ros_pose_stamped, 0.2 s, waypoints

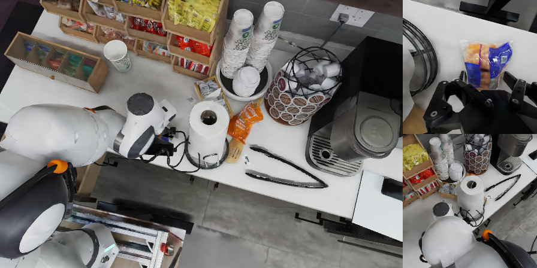R 419 -120 203, 0 0 -100, -17 99 0, 88. Camera 199 -334 1177, 27 6 -96, 23 -97 0
pose: {position: {x: 0.4188, y: -0.1199, z: 0.2033}, orientation: {x: -0.083, y: 0.997, z: -0.001, w: 0.001}}
gripper: {position: 0.0882}

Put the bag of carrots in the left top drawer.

pose: {position: {x: 0.4188, y: -0.1199, z: 0.2033}, orientation: {x: -0.083, y: 0.997, z: 0.000, w: 0.001}}
gripper: {position: 0.0479}
